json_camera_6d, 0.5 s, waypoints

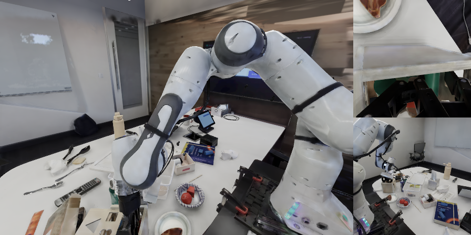R -143 406 470, 10 100 0, 1 0 -100, 35. Camera 654, 3 -94 -34
{"arm": {"position": [-0.143, 0.406, 0.470], "rotation": [0.995, -0.095, 0.006, 0.007, 0.003, -1.000], "gripper": 0.035}}

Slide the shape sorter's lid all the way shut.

{"arm": {"position": [-0.137, 0.397, 0.468], "rotation": [0.995, -0.099, 0.005, 0.005, 0.003, -1.000], "gripper": 0.035}}
